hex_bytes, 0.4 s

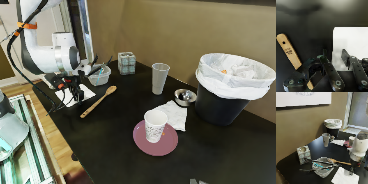R -294 488 612, 0 100 -1, -71 1 71, 40. Camera 501, 3 56 83, 100 -5 0

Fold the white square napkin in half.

82B7DA7388117FF7E1FF9
